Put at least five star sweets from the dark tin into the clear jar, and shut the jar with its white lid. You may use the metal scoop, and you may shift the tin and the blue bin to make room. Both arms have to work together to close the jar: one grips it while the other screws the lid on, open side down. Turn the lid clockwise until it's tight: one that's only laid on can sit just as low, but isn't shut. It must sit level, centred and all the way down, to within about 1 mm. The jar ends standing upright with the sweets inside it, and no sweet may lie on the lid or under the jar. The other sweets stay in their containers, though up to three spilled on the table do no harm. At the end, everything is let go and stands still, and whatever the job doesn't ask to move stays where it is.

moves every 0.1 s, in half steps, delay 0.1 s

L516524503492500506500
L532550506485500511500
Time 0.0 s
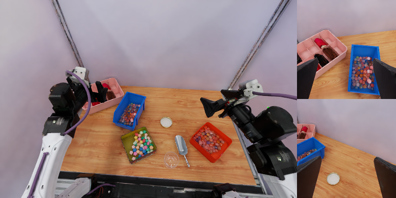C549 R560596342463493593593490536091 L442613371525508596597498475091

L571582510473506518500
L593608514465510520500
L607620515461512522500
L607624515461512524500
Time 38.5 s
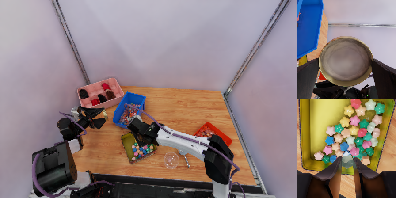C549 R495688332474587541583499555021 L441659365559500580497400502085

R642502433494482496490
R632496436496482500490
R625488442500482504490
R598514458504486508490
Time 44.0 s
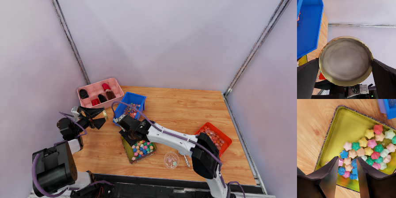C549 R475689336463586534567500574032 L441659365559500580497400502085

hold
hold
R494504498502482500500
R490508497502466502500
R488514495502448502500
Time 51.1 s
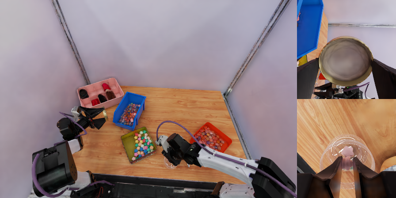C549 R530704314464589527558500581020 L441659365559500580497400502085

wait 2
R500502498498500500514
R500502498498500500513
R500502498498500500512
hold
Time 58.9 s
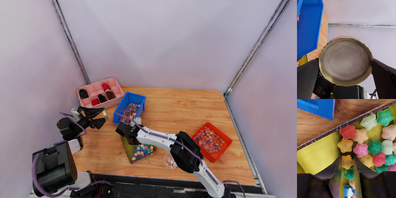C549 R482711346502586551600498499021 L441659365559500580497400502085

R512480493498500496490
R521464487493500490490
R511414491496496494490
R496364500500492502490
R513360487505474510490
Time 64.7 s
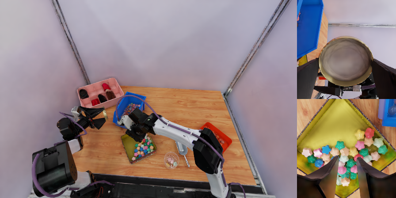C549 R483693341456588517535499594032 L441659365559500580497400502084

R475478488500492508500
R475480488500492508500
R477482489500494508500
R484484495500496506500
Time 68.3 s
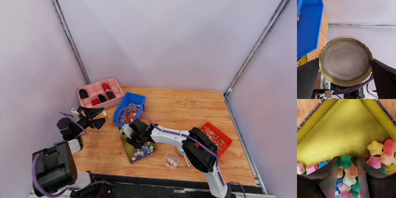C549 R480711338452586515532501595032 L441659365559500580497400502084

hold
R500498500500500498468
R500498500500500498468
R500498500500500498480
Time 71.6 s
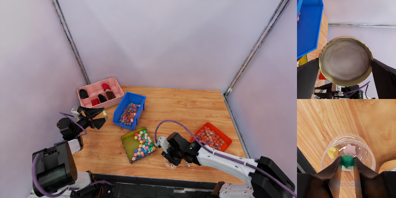C549 R530704313462590522550500587021 L441659365559500580497400502084

hold
R498496502
R498496502
hold
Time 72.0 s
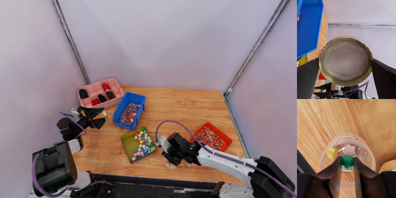C549 R530705314462590522551500586021 L441659365559500580497400502084

hold
R500498500500500500517 L529498488498510500490
R502498500500500500517 L559498476496520498490
R509474489496498496515 L604494459496534498490
R517448479490498493500 L631490448498542500490
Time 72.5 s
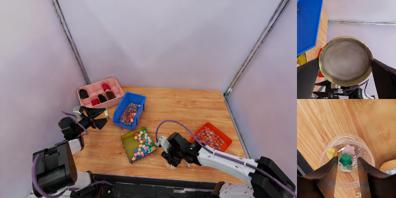C549 R530704314462590523551500586036 L446658363564500577497400503084

R501396490499494508500 L644490439496546500490
R477350509512492527500 L646494437496546500490
R460338527527488554500 L642496439496546500490
R454346533538484570500 L641496443496544502490
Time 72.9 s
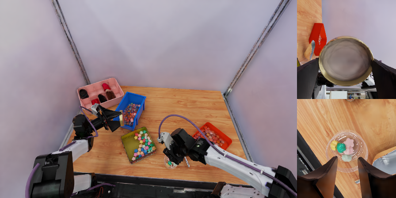C549 R529686315452583528551501586036 L473655352585499553498400503084

R460366531541482576500 L639490447498544502490
R458378529543480577500 L639482453500544502490
R461382524543480577500 L642480457504544502490
R459372525547480579500 L642480457504544502490
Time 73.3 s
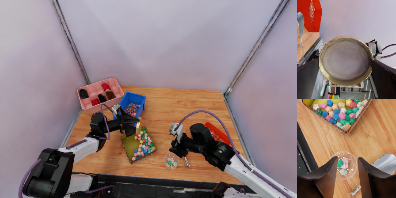C549 R527668320426553541550501587036 L497654340596501526499400506084

R465366524549482579500 L624484462504538500490
R469364520549482579500 L604482469504532500490
R479402517538486562500 L561486488504516500490
R485438515525490545500 L530488500506506500490
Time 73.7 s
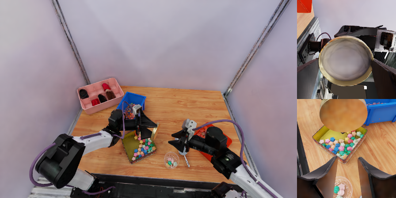C549 R525654325413516547547501588036 L515653332600501505501400506084

R486460507516492527500 L508490507
R488470503511494517500 L504492508
R490478501509494509500 L505492510504496500490
R492488500504496506500 L503492510506496500490
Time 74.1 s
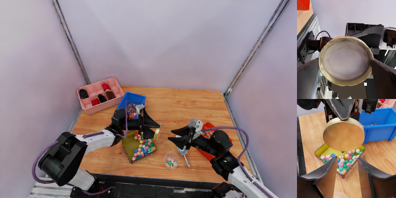C549 R524649326411503546546500589036 L516652332600501504501400506084

R494496502 L502492508
R494500502 L500494506
R496504502 L500496502
R496504500
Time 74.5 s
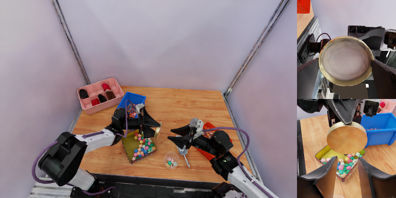C549 R523648326411501545545500589036 L516652333600501506501400504084

hold
hold
hold
hold
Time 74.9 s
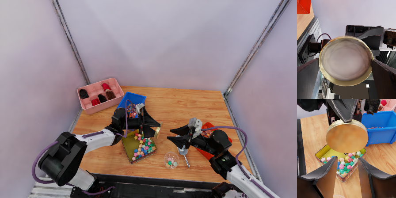C549 R523649326411502545545500589036 L516652333600501506501400504084

R500498498500500500540
R500498500500500500540
R502498500500500500540
R500498500500500500517
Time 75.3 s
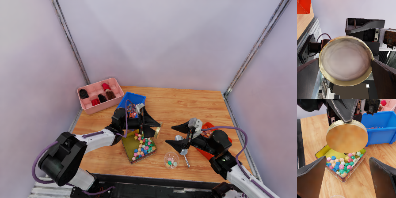C549 R523649326411502545545500589079 L516652333600501506501400504084

R500500500500500500512
hold
hold
hold
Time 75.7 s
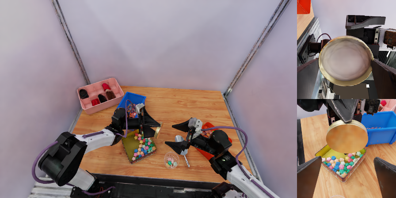C549 R523649326411502545545500589091 L516652333600501506501400504084

hold
R487494511504502504500
R471486522509506509500
R460492527508506507500
R452500527504504506500
R458500527502504504500
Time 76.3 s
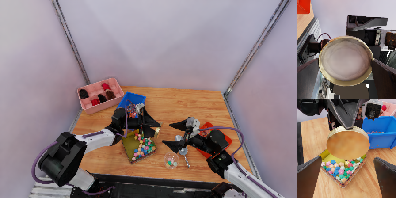C549 R518650328410501544544500590091 L516651333600501506501400503084

R463492524502504504500
R469476520506504504500
R471468518508502505500
R481464517508502505500
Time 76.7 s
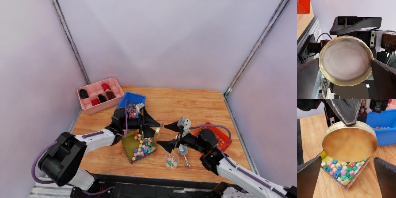C549 R514654329410503544544503590091 L516651333600501506501400503084

R487466515508502505500
R493468510508504505500
R493466510508504505500
R493468508508502505500
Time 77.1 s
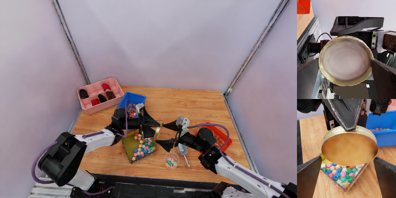C549 R512654330410503544544502590091 L516651333600501506501400503084

R493468508508502505500
R495472508506502504500
R494480504
R498492502
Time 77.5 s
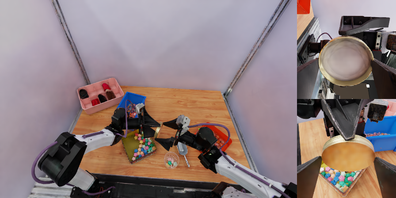C549 R511649331411499545545500589091 L516651333600501506501400503084

hold
R502508500
R502508500
R502508500
R502506500
R502506500
R502506500
R502506500
R500506500
R502506500500500500469
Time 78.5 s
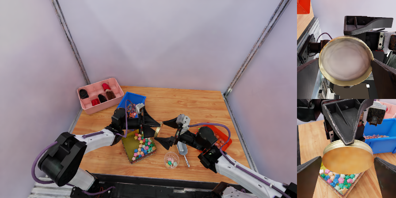C549 R511649331411499545545500589091 L516651333600501506501400503084

R502504502500500500469
R502504500500500500477
R500504498500498500477
R498504498500498500477
R500504498
R500504498
R500504498
R498504498
R498504498
R500504498
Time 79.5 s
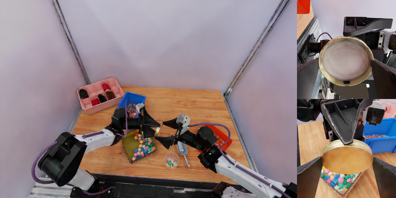C549 R511649332411499545545500589085 L516651333600501506501400503084

R500504498
R502504498
R500504498
R502504500
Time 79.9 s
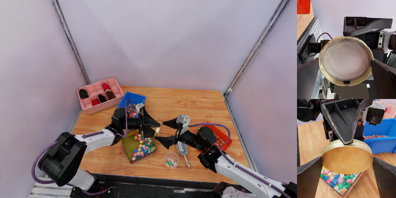C549 R511649332411499545545500589085 L516651333600501506501400503084

R500504498
R500504498 L500500502498500500514
R500504498 L500500502498500500508
L500500500498500500506
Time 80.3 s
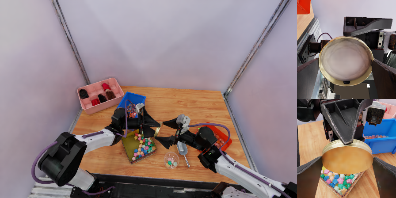C549 R511649332411499545545500589085 L516651333600501506501400503087

hold
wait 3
L470508508502504502500
L439516516502508504500
R514538493483506477490 L408538530513494515500
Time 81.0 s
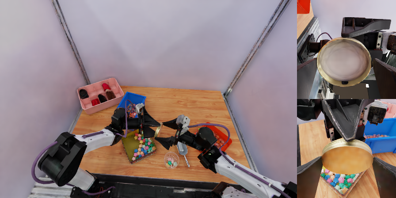C549 R511650331410499544544500590085 L514651334600501505501400504091

R527578486465510456490 L386560541524476527500
R543586475454516437490 L421588493543462547500
R550570471453518429490 L462610440556456563500
R554560463451518423490 L498622404562454568500
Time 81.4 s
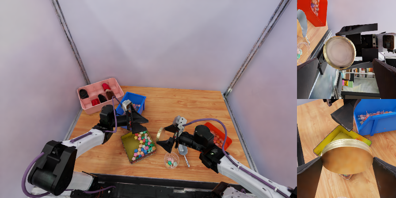C549 R515660329415527546549507587085 L500656338596511525515402487091

R561566454449516419490 L512620397566452570500
R565572452447516417490 L509616415566442564500
R567574452445516417490 L504610434566430560500
R565566452447516419490 L498608442566420558500
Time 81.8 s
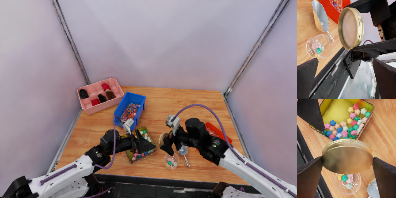C549 R521668323435565539558510581085 L507665314590519540537417457091

R561554454451514421490 L496606438570414558500
R559546454451514423490 L506612439582410565500
R557542454451516425490 L518608441595408570500
R553540457453516427490 L545604455605412576500
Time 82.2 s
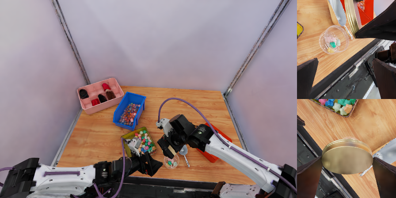C549 R526677318465591521564507576085 L512681304574529560563440451091

R550536459453516429490 L576588465613418577500
R534530470462512440490 L599560476602432558500
R521524483473508454490 L593552486583446543500
R515508489484506471490 L535512512551460519500
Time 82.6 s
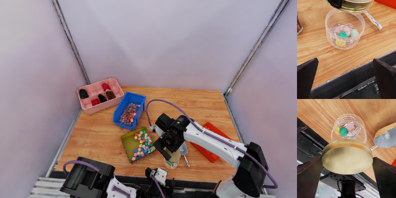C549 R530685315494600501570504571085 L529701294550518585587493450091

R513494491495502482490 L496478526530470506500
R512484493499502490490 L479470521518480501500
R510482495502500494490 L481482517512486503500
R506484498 L485488513508488503500
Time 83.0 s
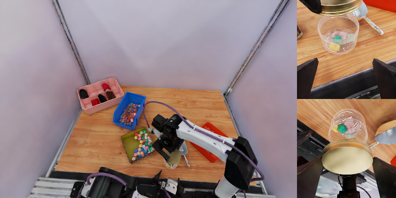C549 R531687314499600497571502571085 L530699296542509590591498458091

R506484498 L485494513506490506500
R504486498 L487498511506492506500
R504490498 L493498508504496504500
R504494498 L496498504
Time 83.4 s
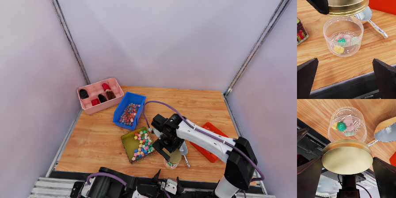C549 R531685314501600498571501571085 L529698297539507592592500461091

R502496500 L498500504
hold
L500504502
hold
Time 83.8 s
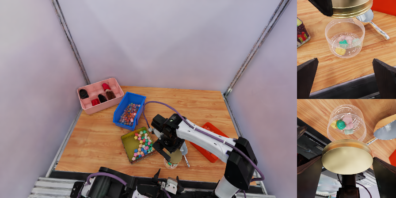C549 R532685314502600498571500571085 L528698298538507592592501462091

L500504500
L498506500
L498506500
L498508500
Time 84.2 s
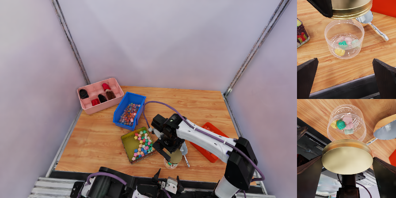C549 R532685314502600498571500571085 L529697298538506592592500462091

L496508500
L496508500
L496508500
L498506500
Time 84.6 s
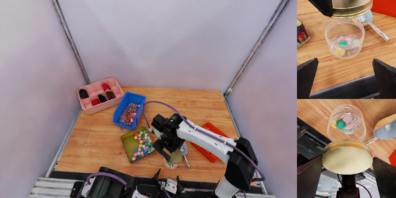C549 R531685314502600498571500571085 L528697298538506592592500462091

L500504498
L500504498
L500504498
R489522509506502506490 L500504498
R481544517513502513490
R485560513511500511490
R496570502506500506490
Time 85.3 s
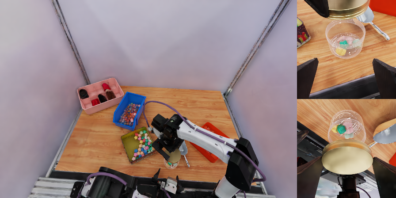C549 R530688315498600502571500571085 L528698298538507592592501462091

R500562498
R502556496500500500490
R504552496 L512500507498504498500
R504552496 L521500517498506496500
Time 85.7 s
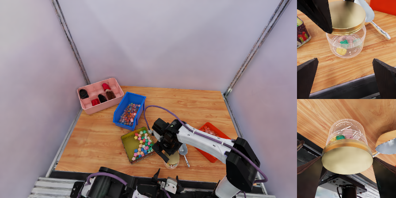C549 R530694316496600504571500571085 L528698298538507592592501461091

R507552492496500494490 L528504536498506496500
R511550487494500492490 L531504554
R511542487494500492490 L532504560500502496500
R513538485494500492490 L532504558
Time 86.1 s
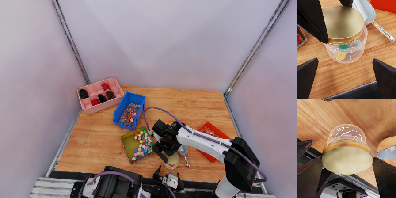C549 R530697316495600504571500571085 L531702305538508592592503461091

R511534487494500492490 L531502546502504494500
R509534489494500492490 L532500538501504492500
R507532492496500494490 L530498530501504490500
R507532490496500494490 L530498524499502488500
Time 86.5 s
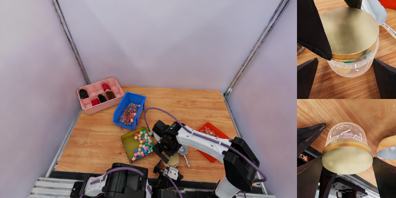C549 R530697315496600504571500571085 L531706312538509592592506462091

R507528492496500494490 L529498520499500488500
R508516494496500496490 L527500514499500490500
R508512494496500496490 L521500509500500492500
R508512494496500496490 L516498505
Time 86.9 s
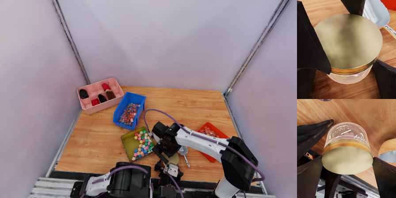C549 R530699315497600503571500571085 L533708315537509592593502462091

R508512494496500496490 L514496503
R508512494496500496490 L514496503
R508512494496500496490 L514496503
R508512494496500496490 L514496503
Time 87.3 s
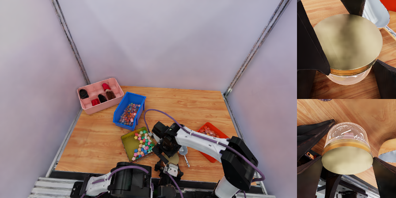C549 R530699315497600503571500571085 L533708315537508592593502462091

R508512494496500496490 L512496503
R508512494496500496490 L508496501
R508512494496500496490 L504496502
R508512494496500496490 L502496500
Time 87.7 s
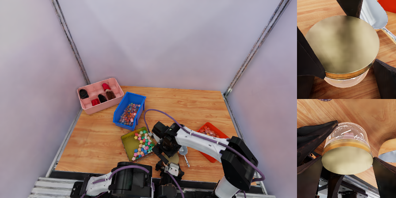C549 R530699315497600503571500571085 L534708315538508592593502462091

R508512494496500496490
R508512494496500496490
R508512494496500496490
R508514494496500496490 L498498502502500498460
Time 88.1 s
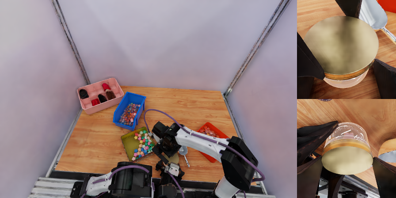C549 R530699315497600503571500571085 L535708315538508592592502462091

R508516494 L492498502502500498460
R506516494 L496498500500502498468
R506516494 L496498500500502498469
R506516494496516496490 L496498500500502498469
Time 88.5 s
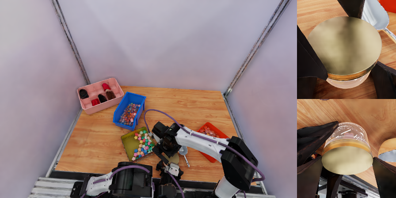C549 R530699315497600503571500571085 L534708316537508593593503463082

R504516494496532498490 L496498500
R506516494496556498490 L496498500
R506516496494578500490 L496498500
R508516496494594500490 L496498500
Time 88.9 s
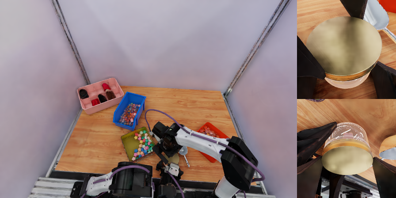C549 R531700315499600505580498560085 L534708315538508592592503462082

R508516496492604502490 L496498500
R510516495492596502490 L496498500
R512516493492588502490 L496498500
R507516492494562502490 L496498500
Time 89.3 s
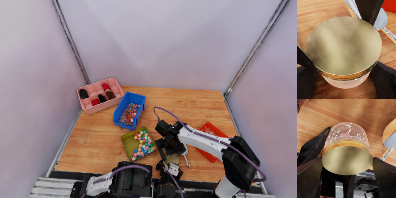C549 R532700316499600504596499527085 L534708315539508592592502461082

R505510492494536500490 L496498500
R505506492494518500490 L496498500
R505506492494512500490 L496498500
R505506492494508500490 L496498500
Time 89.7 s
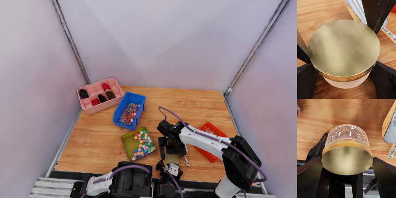C549 R532701316500600504600500509085 L534708315539508592592502461082

R505506492494508500490 L496498500
R505506492494508500490 L496498500
R505506492494506500490
R505506492494506500490
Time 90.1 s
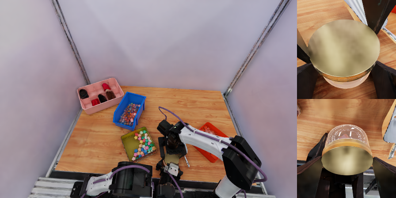C549 R532701316500600504600500508085 L534708315539508592592502461082

R505506492494506500490
R505506492494506500490
R505506492494506500490
R505506492494506500490
R504504494494520500490
R500504498494534502490
R502504498494556502490
R502504496494572502490
